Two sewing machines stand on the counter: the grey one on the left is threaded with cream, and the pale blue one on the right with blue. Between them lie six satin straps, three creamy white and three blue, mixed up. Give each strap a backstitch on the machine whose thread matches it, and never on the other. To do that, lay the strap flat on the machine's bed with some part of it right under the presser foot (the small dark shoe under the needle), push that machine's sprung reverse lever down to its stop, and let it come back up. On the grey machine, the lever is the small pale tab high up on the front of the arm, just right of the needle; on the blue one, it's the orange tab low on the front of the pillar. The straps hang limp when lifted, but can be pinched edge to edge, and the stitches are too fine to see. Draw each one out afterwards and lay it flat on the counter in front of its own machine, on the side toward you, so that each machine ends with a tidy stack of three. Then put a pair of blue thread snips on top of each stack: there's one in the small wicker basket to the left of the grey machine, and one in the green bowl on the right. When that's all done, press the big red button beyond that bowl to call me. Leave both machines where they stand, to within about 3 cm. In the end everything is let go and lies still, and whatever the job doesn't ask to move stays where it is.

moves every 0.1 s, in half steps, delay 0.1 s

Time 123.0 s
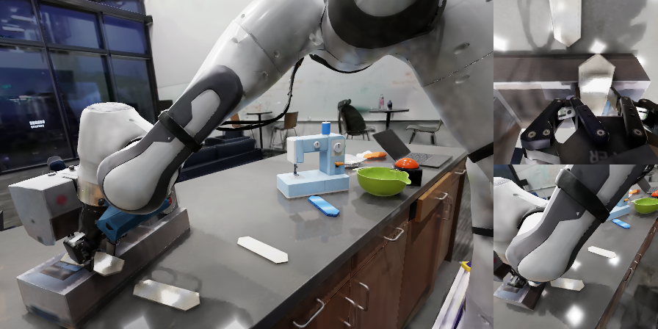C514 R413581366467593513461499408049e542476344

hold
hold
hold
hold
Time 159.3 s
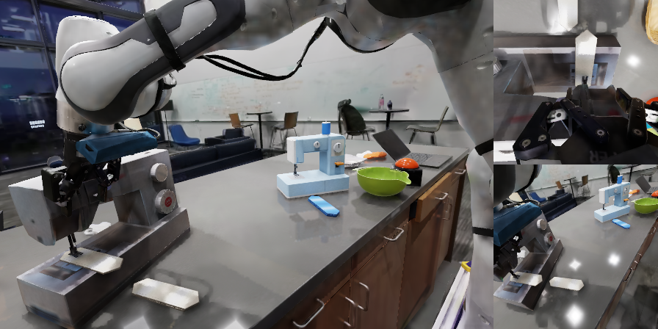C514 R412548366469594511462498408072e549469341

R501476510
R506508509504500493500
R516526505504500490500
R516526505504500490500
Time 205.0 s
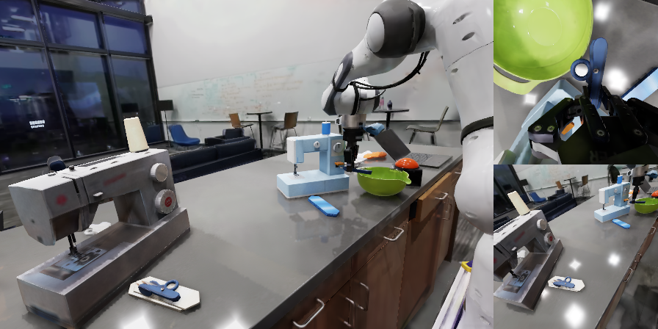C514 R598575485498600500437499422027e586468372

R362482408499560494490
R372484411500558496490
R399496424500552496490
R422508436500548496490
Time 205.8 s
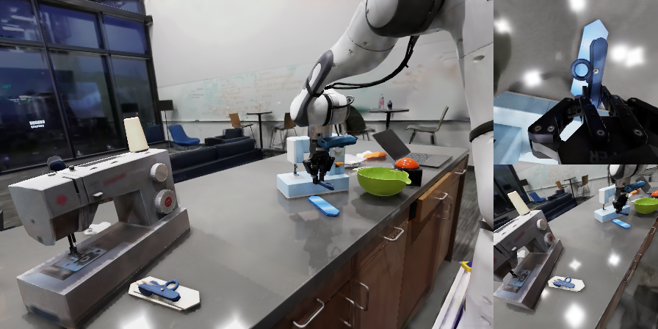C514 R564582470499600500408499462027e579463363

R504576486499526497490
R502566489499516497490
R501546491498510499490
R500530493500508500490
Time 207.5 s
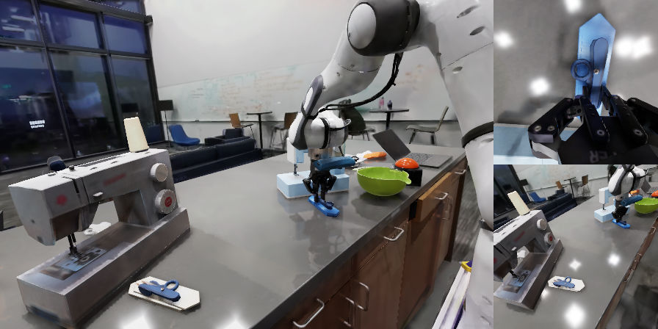C514 R565599469500600501403500474027e574468369

R499502490
R499500490
R499500490
R499500490497500501540
R499500490497500501540
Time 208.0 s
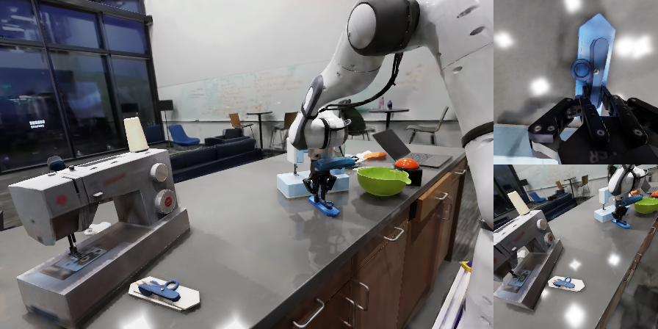C514 R565599469500600501403500475027e574468369

R501498491497500501540
R499488502500500500536
R502472508502500501526
R501460510502500501517
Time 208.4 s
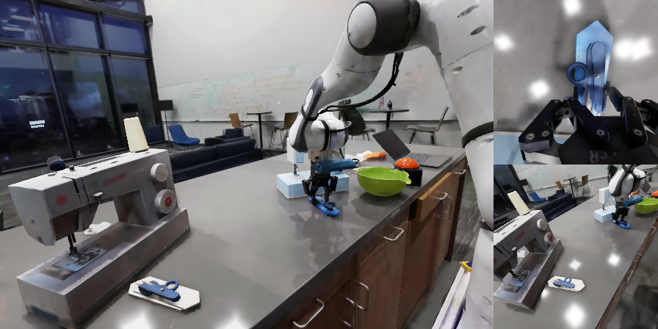C514 R565601466500600499403500475060e574468369

R501430510502500501507
R504404509
R506366506
R509338505
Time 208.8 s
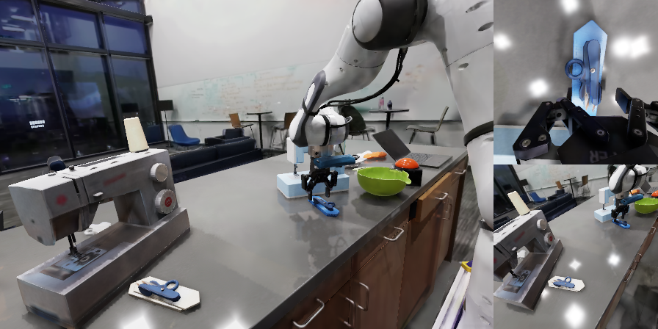C514 R564595467499600500403499476072e576466366

R509336505
R509346505
R509382505499498494500
R510416506500498493500
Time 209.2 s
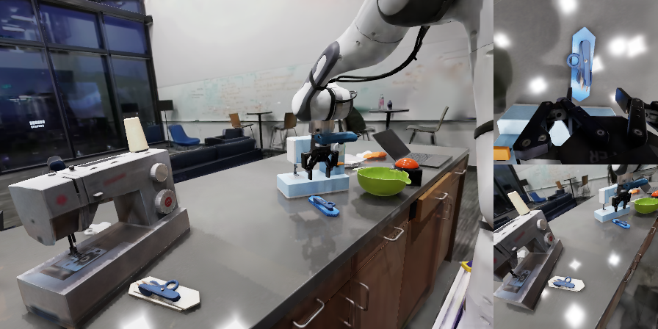C514 R564574467497600500403497476072e583460358

R511450509500498493500
R513472510499498490500
R513482510499498490500
R512482512499498490500
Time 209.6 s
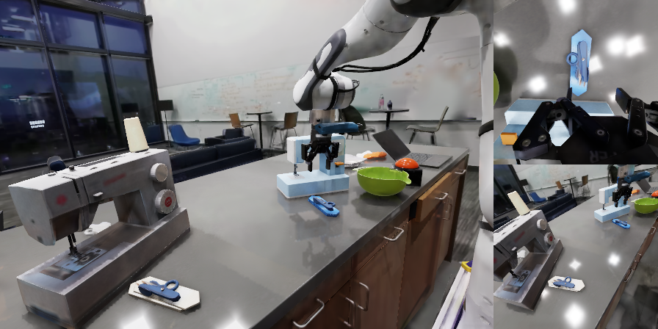C514 R563568466496600500403497475072e585459355

R513482513500498493500
R513482513500500493500
R510484514500500493500
R507488511
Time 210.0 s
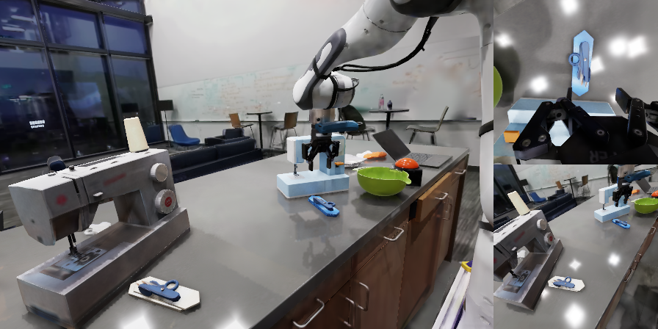C514 R565567466498600500403498475072e585459355

R502496508
R499502506
R501506503
R501506503
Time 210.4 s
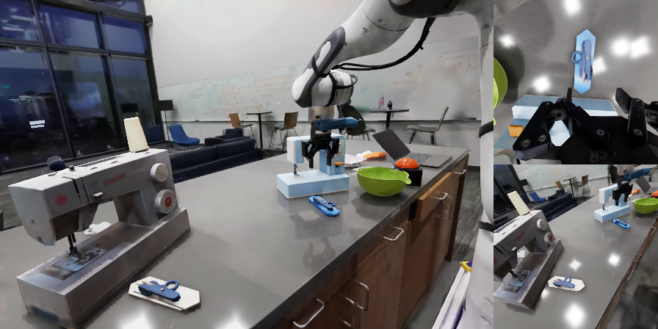C514 R565565468500600500403500475072e584459356

hold
hold
hold
hold
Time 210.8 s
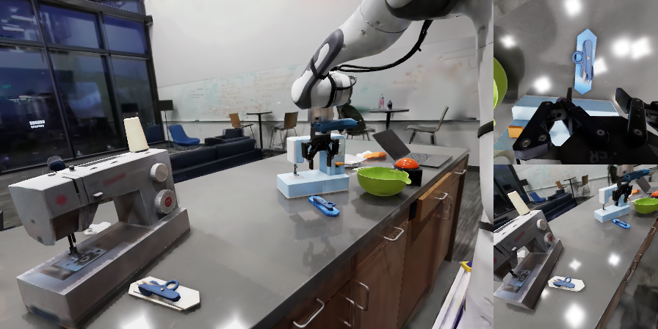C514 R565566468501600500403501475072e584459356

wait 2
R509498501502502501460
R517496506502502501460
R546492517506506501460
R568488528509510501460
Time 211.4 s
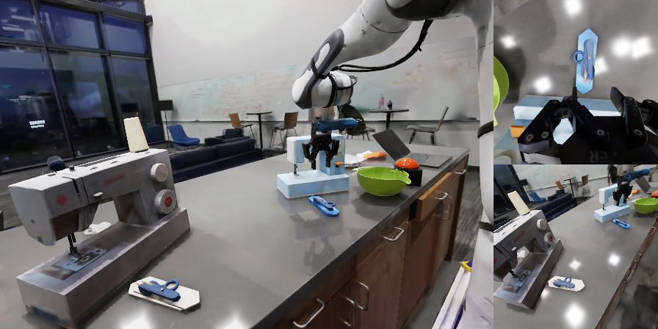C514 R566566468501600500403501476053e584459356

R604484545516516501460
R629480558521520501463
R649480566523522500473
R660480568526522500483
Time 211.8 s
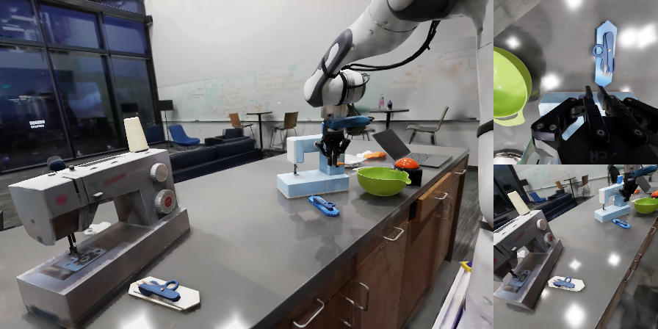C514 R581564475502600506401503486012e586459357

R661486571526520500493
R659492574526520500500
R656502578526522500500
R655508584526522500500
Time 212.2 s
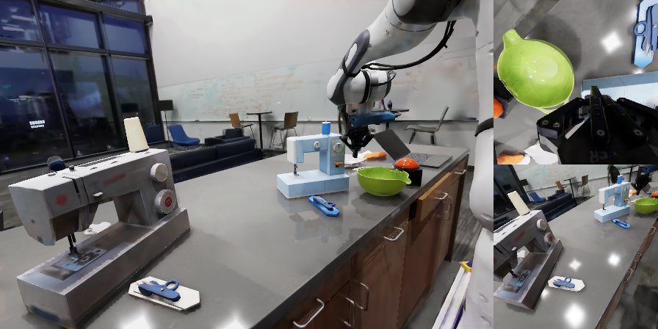C514 R607560483505598517400505500000e590459359

R657512588524522499500
R660514592524522499500
R661514593524522499500
R665514595525522497500
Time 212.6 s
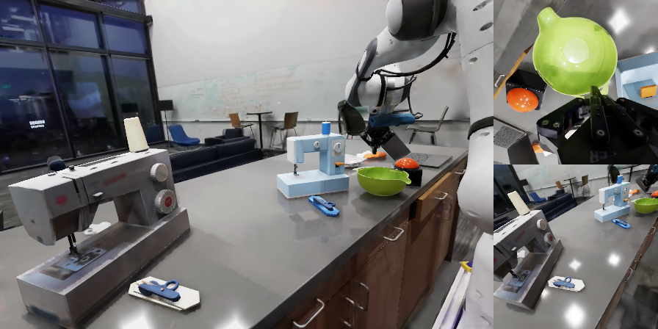C514 R630560493508596527401504514000e592463367

R666514596525524497500
R666514596527524498500
R660514594527522498500
R657512592525520497500
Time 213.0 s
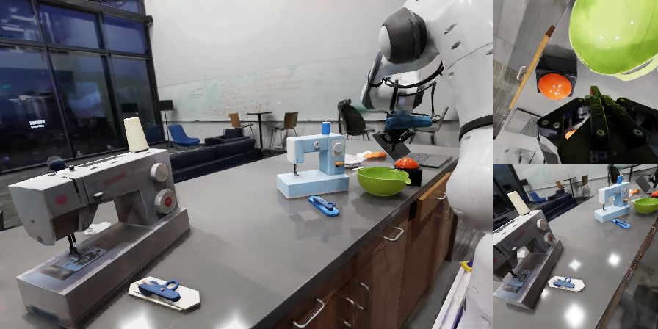C514 R655561504513592536404503528000e596470377

R637514582523518498500
R618514575521516497500
R584524561517510499500
R558534550514506500500
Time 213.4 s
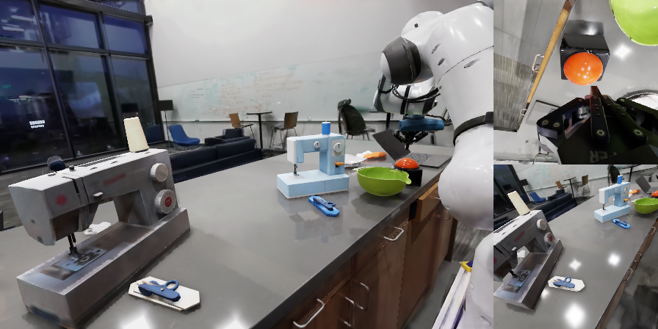C514 R674562512519589541408502538000e602479386

R533544537512502500500
R520550529510500499500
R513546520510498499500
R512538515507498500500
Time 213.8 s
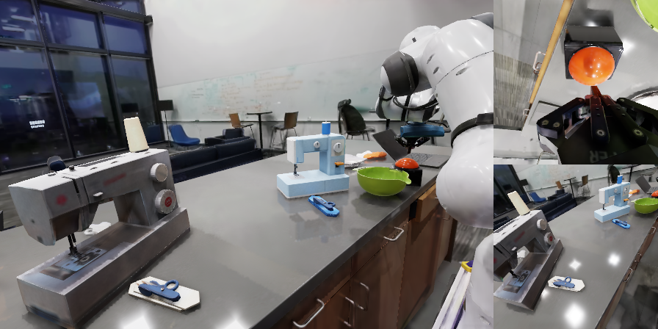C514 R678568516520588543409501541000e605485390

R513528510507498500500
R513522506507498500500
R513518506509498501500
R511518505509498501500
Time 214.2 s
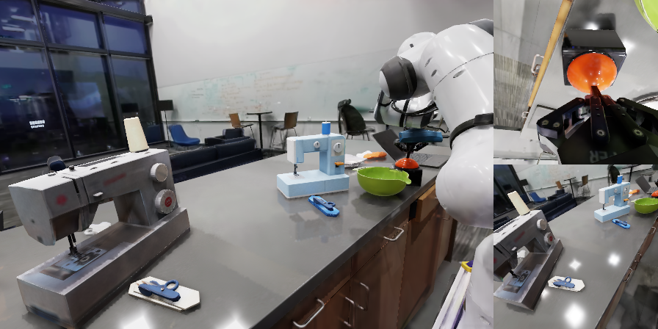C514 R678573516520588543409501541000e605487392

R511520502509498501500
R510522499507498500500
R511522497507498500500
R510522495
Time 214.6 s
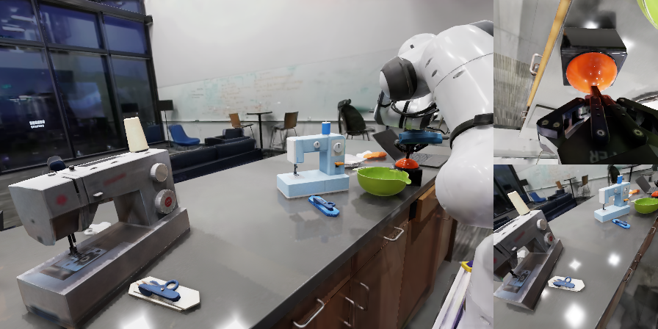C514 R678573517520588544408501540000e605487392

R510520495
R510518495
R510516495
R510516495
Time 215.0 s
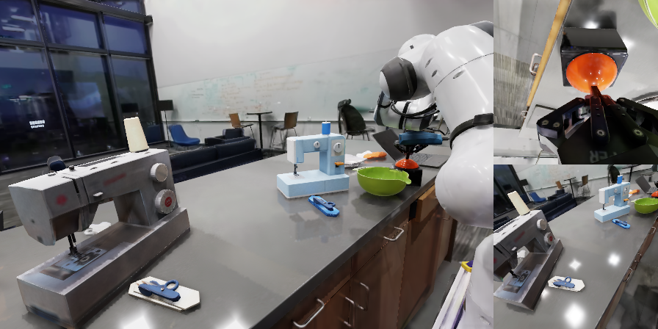C514 R678574517520587545408501540000e605487392

R509516494
R505516491
R502516489
R498516487
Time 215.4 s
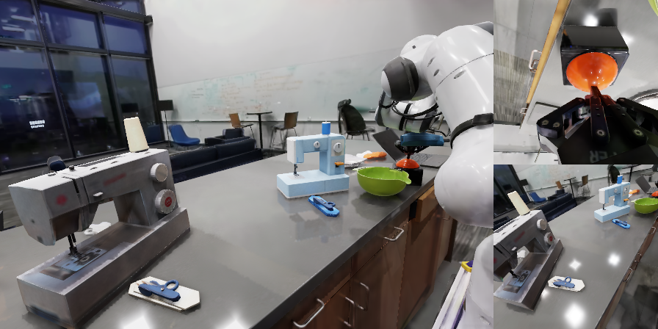C514 R680574518520586548408500540000e606487392

R497516486
R497516486
R497516486
R497506486
R497494486
R491468476
R488442467
R473416437494500501540
R460394409494500501540
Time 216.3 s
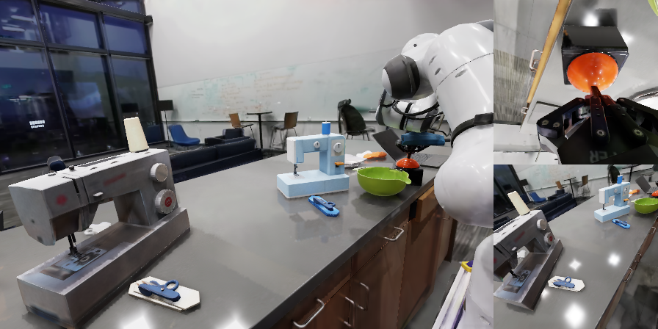C514 R680572517520585548408499540002e606485390

R449392393494500501540
R441396386495500504540
R446418401495502504540
R456440419497502505540
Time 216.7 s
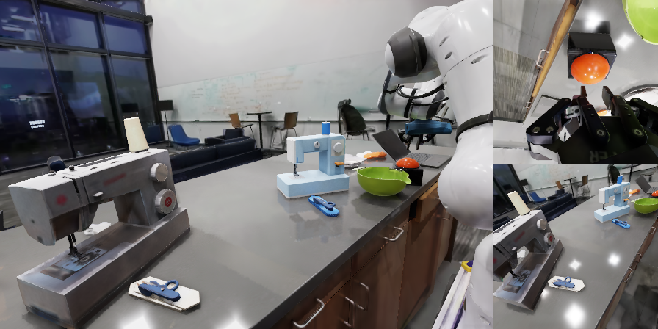C514 R676560507521585548408501539037e602474381

R470462442497504505530
R484476462498504503521
R491482476497504501511
R498482485
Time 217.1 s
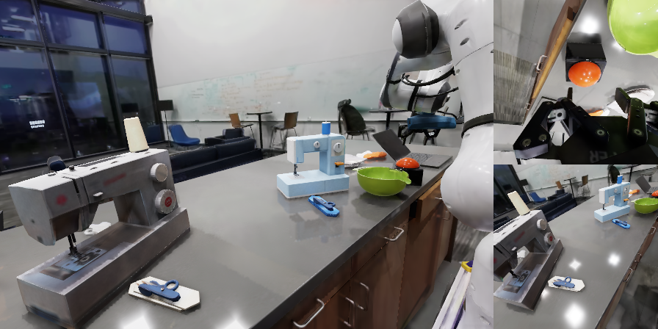C514 R672556499518586547407499538071e601468374

R497480489
R498478492
R497478493
R497484493
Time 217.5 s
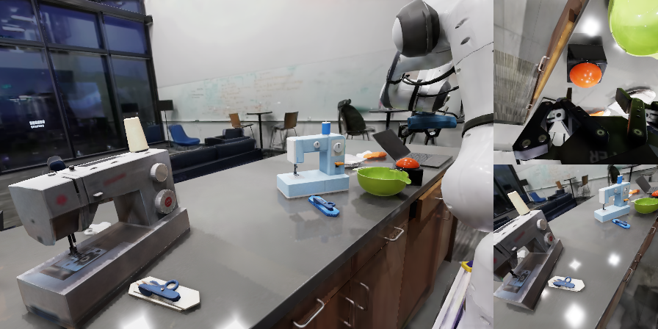C514 R672555499520586547408500538072e601467373

R497492493
R499500494
R499504497
R500504500
